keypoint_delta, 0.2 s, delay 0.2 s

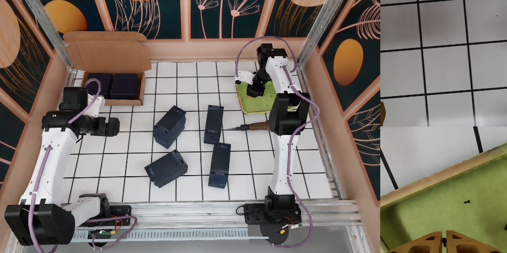R 261 868 660, -17 98 9, 28 -4 96, 2. L -314 752 430, 3 89 46, 100 0 -7, 91. Camera 939, 0 87 49, 100 0 0

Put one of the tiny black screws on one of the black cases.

R400375436479488558479482547 L500500500504500500495499501
